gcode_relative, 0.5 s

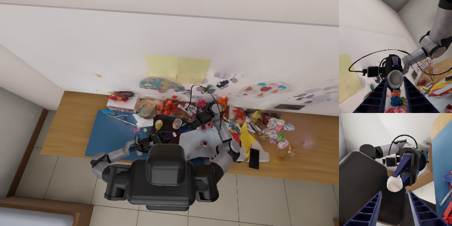R 275 -94 299, -46 89 0, 41 22 -89, 49. L 253 -52 298, 18 -87 46, -79 -41 -46, 31. Camera 66 -43 1244, 34 2 -94, 2 -100 -1

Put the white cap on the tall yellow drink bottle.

T1 G91 G1 X-11.2 Y22.0 Z1.8 A1.1 B0.3 C-0.4 S42.2
T2 G91 G1 X0.0 Y0.0 Z0.0 A0.0 B0.0 C0.0 S24.0
